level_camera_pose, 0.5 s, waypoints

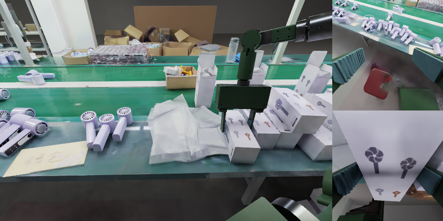R 241 362 421, -1 97 -26, 100 0 -4, 83. L -575 136 39, -33 63 70, 89 -4 46, 86. Base. Head -27 34. Camera 420, 0 56 83, 100 0 0
R560591355499597474600500496083 L356534260467563570589496546086 B500500500 E500500

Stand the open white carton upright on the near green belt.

R561591361499597474600500496080
